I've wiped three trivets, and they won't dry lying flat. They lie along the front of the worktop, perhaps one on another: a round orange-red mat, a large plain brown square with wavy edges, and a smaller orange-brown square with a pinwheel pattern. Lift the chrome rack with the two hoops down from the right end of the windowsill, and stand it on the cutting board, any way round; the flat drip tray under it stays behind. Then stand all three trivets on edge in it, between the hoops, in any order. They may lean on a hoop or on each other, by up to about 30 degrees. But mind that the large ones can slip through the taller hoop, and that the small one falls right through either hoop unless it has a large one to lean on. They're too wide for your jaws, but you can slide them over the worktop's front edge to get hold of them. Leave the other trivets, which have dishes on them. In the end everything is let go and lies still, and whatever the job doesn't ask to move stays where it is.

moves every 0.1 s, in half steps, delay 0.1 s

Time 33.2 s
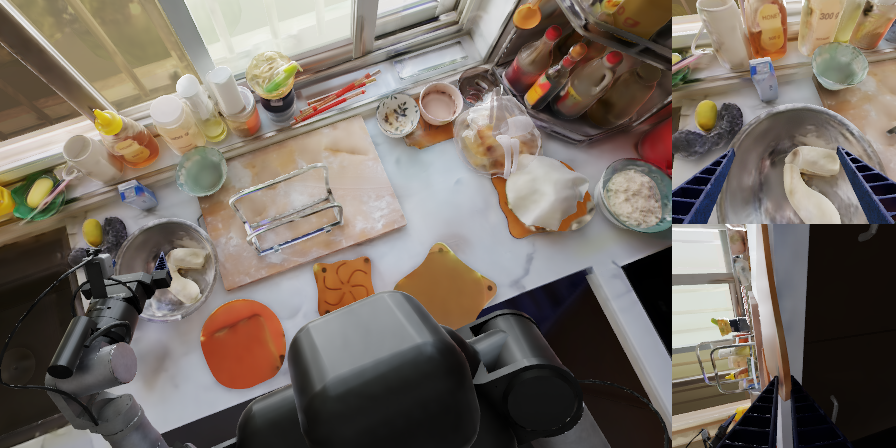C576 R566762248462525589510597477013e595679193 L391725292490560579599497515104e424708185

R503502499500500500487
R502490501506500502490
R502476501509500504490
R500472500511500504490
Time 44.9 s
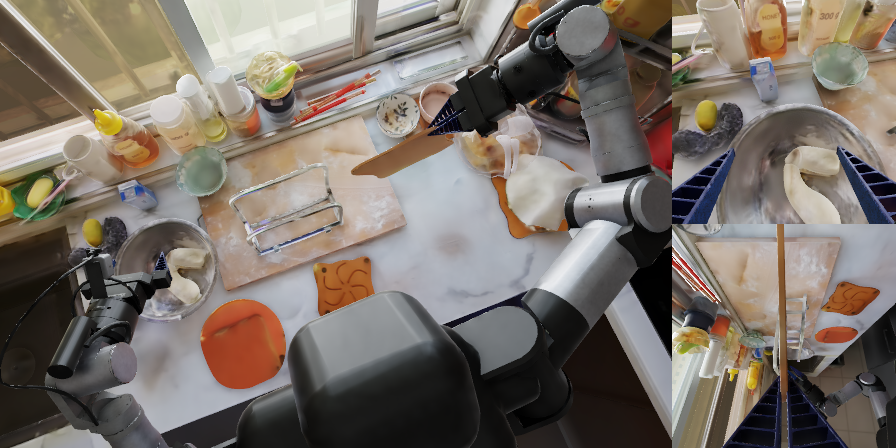C576 R542685345436575482535507406007e601649298 L391725292490560579599497515104e424708185

R503480499489496500494e469478520
R500492500e495486502
R505502498
hold
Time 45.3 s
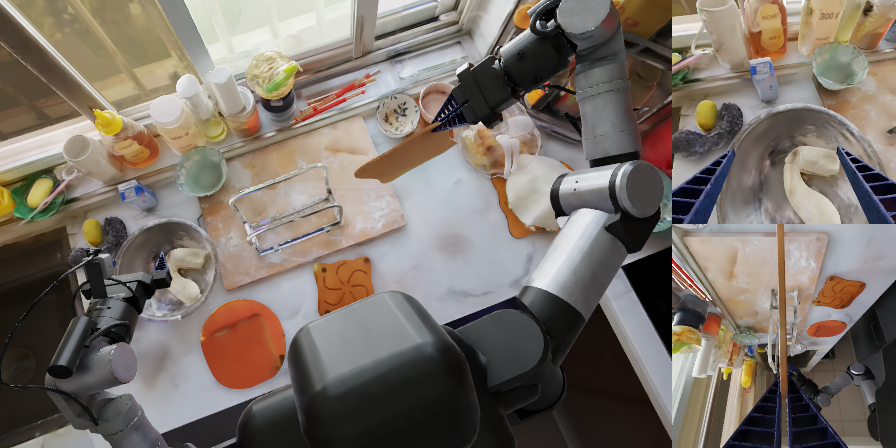C576 R542683345437574476537502407007e596646302 L391725292490560579599497515104e424708185

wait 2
R490498494
R478496490499498504494
R473496487500498506494
R473498487
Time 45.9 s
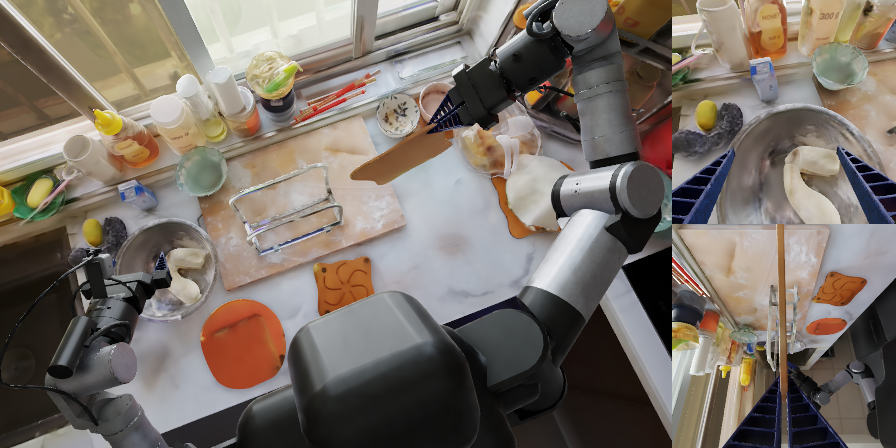C576 R539682344436573476538502407007e596646302 L391725292490560579599497515104e424708185

R475498488499500504494
R475496488498500506494e507488494
R478498490e506486496
R480506490497498503494
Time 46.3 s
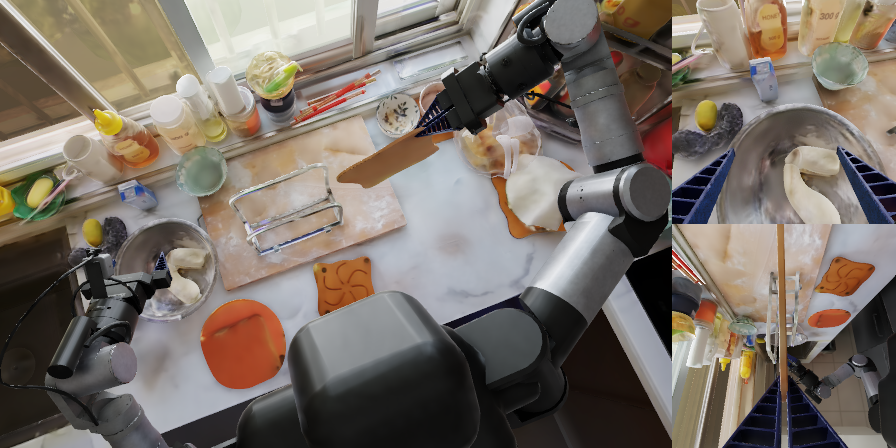C576 R534681342433570475537503407007e598647301 L391725292490560579599497515104e424708185

R475506488495498507494
R473508487497500507494
R473506487497500507494
R475506488497500507494
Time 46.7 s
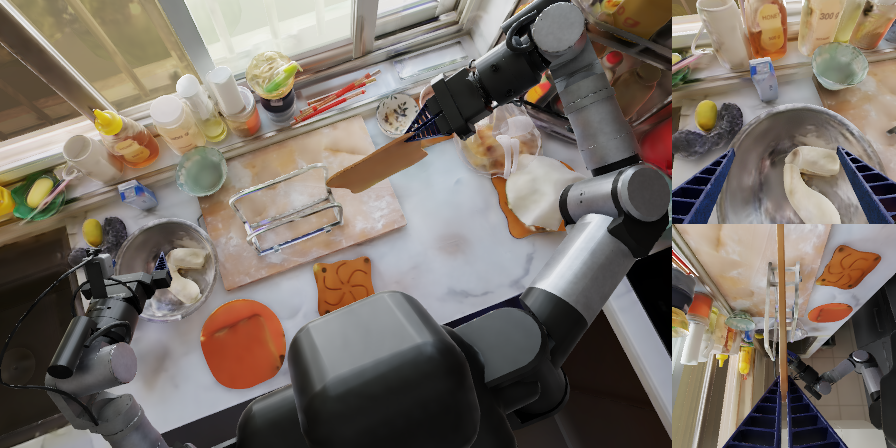C576 R529682340431567473538502407007e599648300 L391725292490560579599497515104e424708185

R475506488496500509494
R480504490495498507494e503498499
R480506490496498505494e500496500
R477506493498500506494
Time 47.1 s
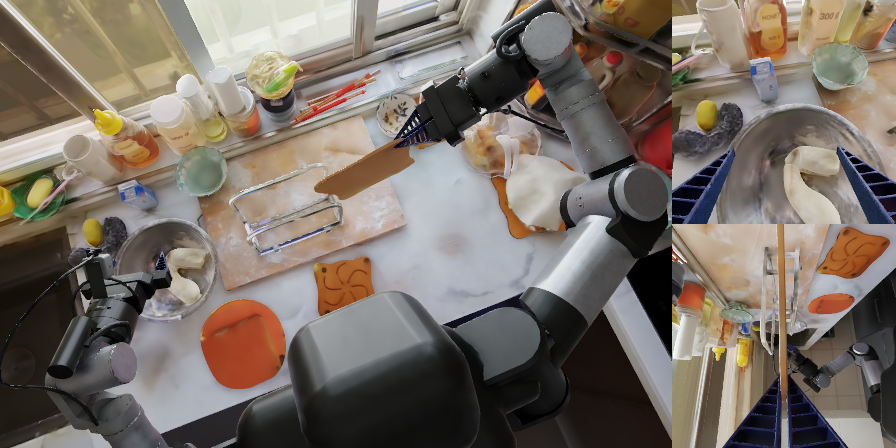C576 R524683338427562471538502408007e600649300 L391725292490560579599497515104e424708185

R475508488497500507494
R473508487497500507494
R473506487497500507494
R473506487497498507494
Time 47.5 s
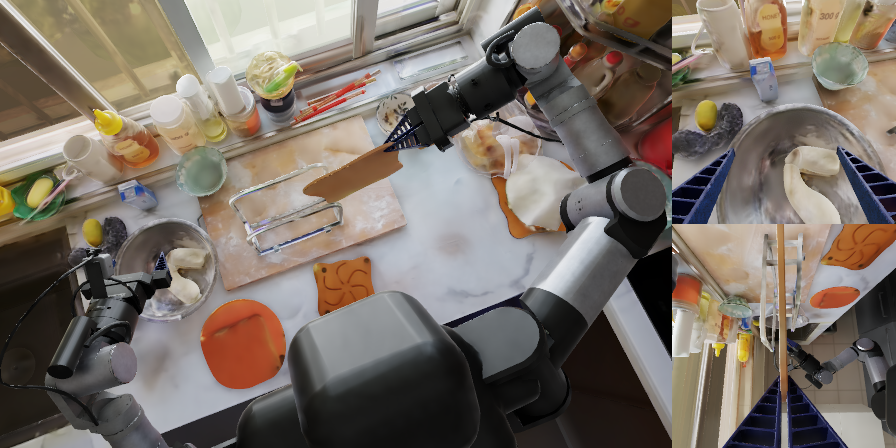C576 R519685336424558471537502407007e600651299 L391725292490560579599497515104e424708185

R480506490498498506494
R480506490497500507494
R476506489497500507494
R473508486495500507494
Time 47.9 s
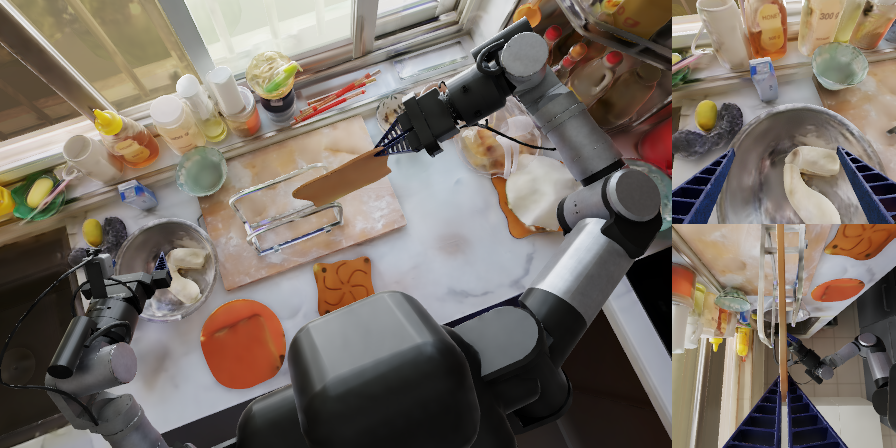C576 R514687334422554470537502407007e600653299 L391725292490560579599497515104e424708185

R473508487496500509494
R475510488497498507494
R475508488495498507494
R480506490498500506494
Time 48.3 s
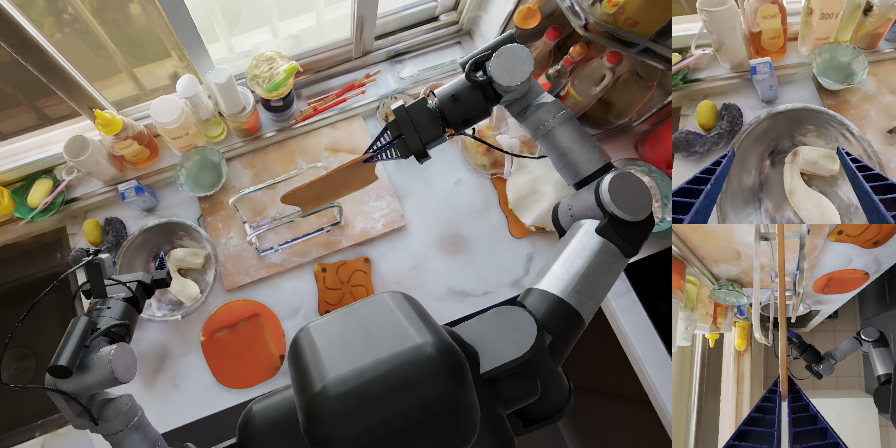C576 R509688332419549468538502407007e599656299 L391725292490560579599497515104e424708185

R480508490498500506494
R476506489497500507494
R473506487496500509494
R475508486497498507494
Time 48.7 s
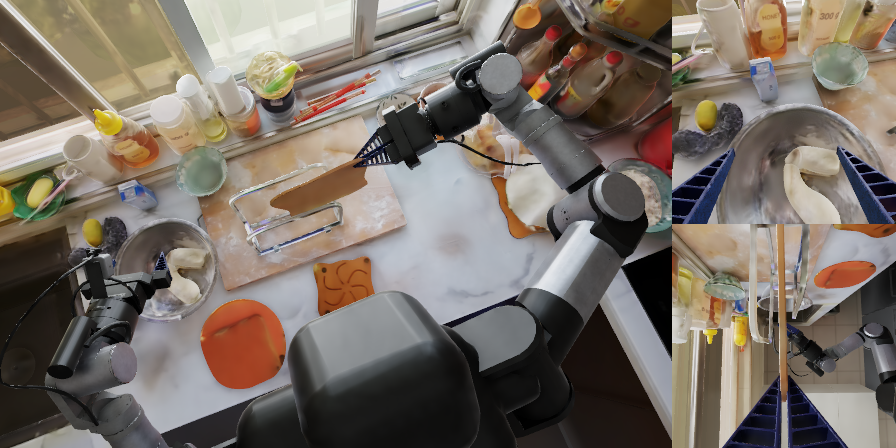C576 R504690330417545468537502407007e599659299 L391725292490560579599497515104e424708185

R475508486497498507494
R473510487497500507494
R480508490496500505494
R481506488496498505494e492524499
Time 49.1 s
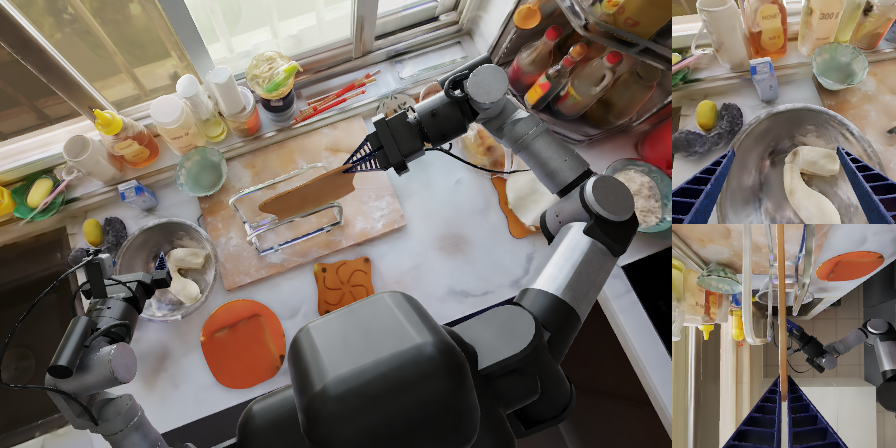C576 R499692328415540466538502407007e597664299 L391725292490560579599497515104e424708185

R476508489497500507494e490528498
R475508488496500509494
R481506488498500506494
R482510491
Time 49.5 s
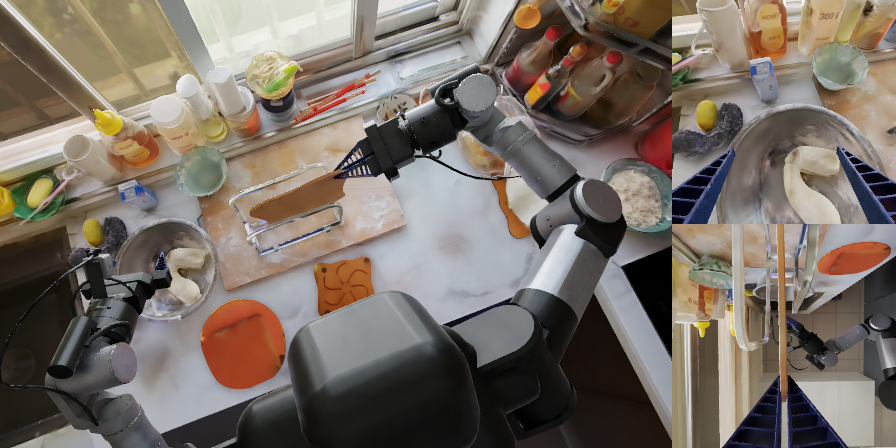C576 R495694326413536466537502407007e596668299 L391725292490560579599497515104e424708185

R482516491499500502494
R481520488
R488518491
R492526493498500499494
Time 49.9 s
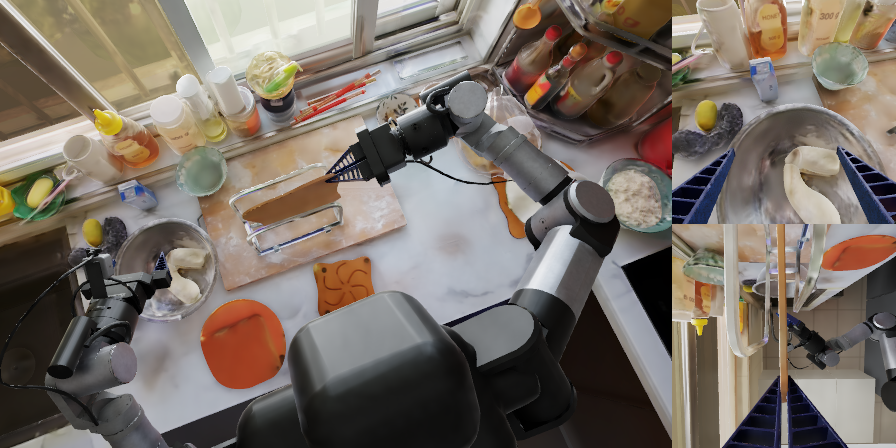C576 R491695324412534466537503407007e594670299 L391725292490560579599497515104e424708185

R490536492
R492544493
R500542496498500493494
R508550497499500491493
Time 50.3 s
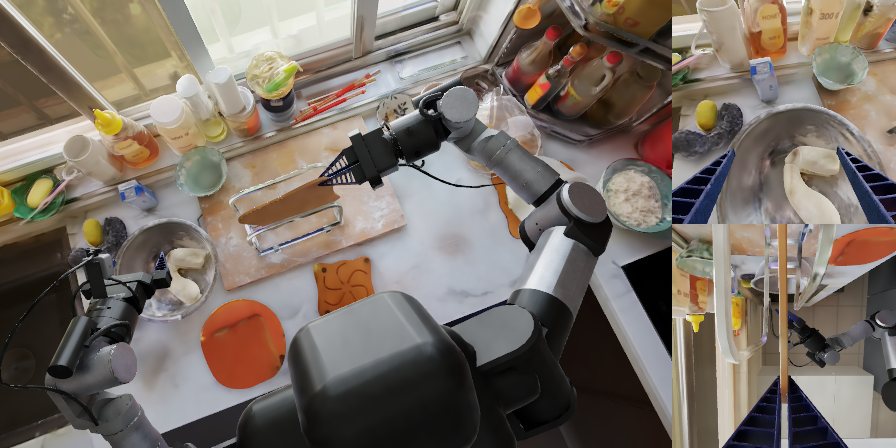C576 R487696323411531465538504407007e593672299 L391725292490560579599497515104e424708185

R511558498501500492494
R514564497501502492494
R518570498498502489494
R520572499499502487494
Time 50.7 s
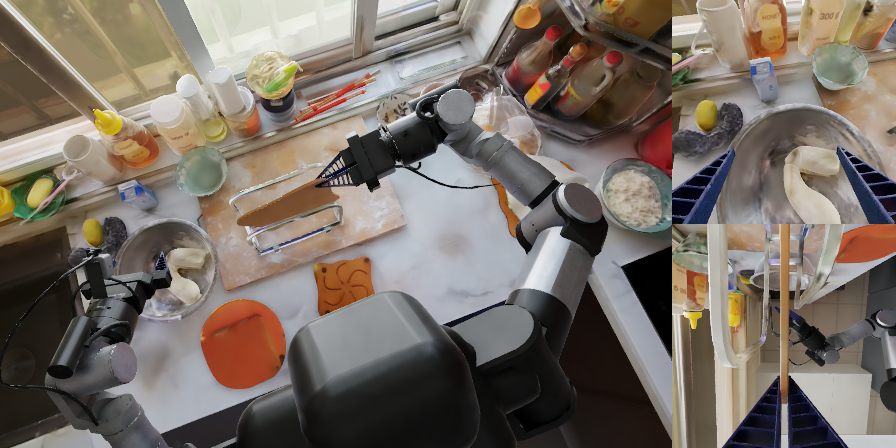C576 R486696322411528465538505408007e592674299 L391725292490560579599497515104e424708185

R522578498501502485494
R524582499501502485494
R527586497501502485494
R527590497503502486494
